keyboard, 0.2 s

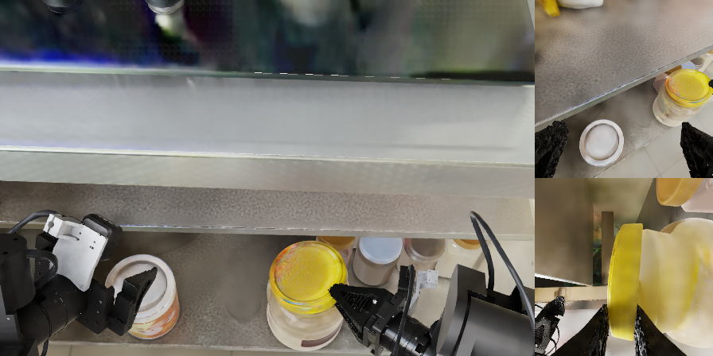R 103 911 359, -78 11 61, 11 99 -5, 21. L -184 747 342, 46 52 72, 85 -2 -53, 93. Camera 1099, 0 85 52, 100 0 0

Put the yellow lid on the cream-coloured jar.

R> d5 s4 x6
